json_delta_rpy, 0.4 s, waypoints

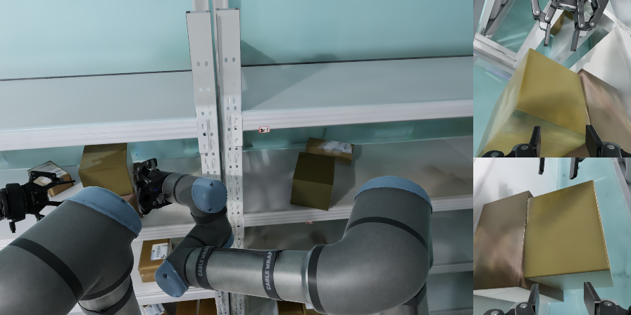R 507 309 159, 57 76 -31, 35 11 93, 48. L 460 483 159, 68 -67 -30, -53 -17 -83, 47. Camera -181 -5 696, 83 4 -55, 3 -100 -2

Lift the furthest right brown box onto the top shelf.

{"right": {"position": {"x": 33.8, "y": 14.0, "z": 0.6}, "rotation": {"roll": -0.1, "pitch": 0.1, "yaw": 0.0}}, "left": {"position": {"x": 35.3, "y": 7.4, "z": 0.6}, "rotation": {"roll": -0.5, "pitch": 0.3, "yaw": 0.5}}}
